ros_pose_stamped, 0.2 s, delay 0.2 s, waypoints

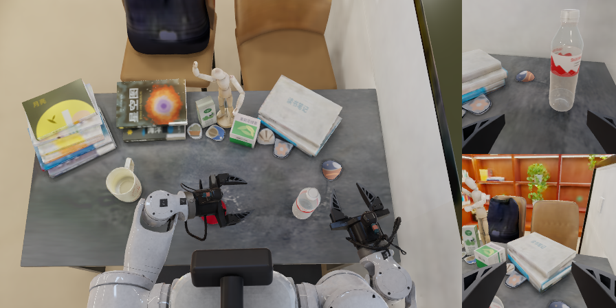R 284 -294 251, 95 23 -19, 24 -97 1, 63. L 298 -36 142, 20 -91 -35, -98 -22 1, 90. Camera 13 -9 1305, 34 1 -94, -1 -100 -2
right_pose: {position: {x: 0.2838, y: -0.2935, z: 0.2513}, orientation: {x: -0.767, y: -0.096, z: -0.630, w: 0.074}}
right_gripper: {position: 0.0631}
left_pose: {position: {x: 0.2983, y: -0.0361, z: 0.1424}, orientation: {x: 0.644, y: -0.510, z: 0.443, w: 0.359}}
left_gripper: {position: 0.0898}

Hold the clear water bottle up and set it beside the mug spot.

right_pose: {position: {x: 0.2658, y: -0.2769, z: 0.2466}, orientation: {x: -0.770, y: -0.100, z: -0.624, w: 0.082}}
right_gripper: {position: 0.0616}
left_pose: {position: {x: 0.2957, y: -0.0598, z: 0.1391}, orientation: {x: 0.628, y: -0.524, z: 0.437, w: 0.374}}
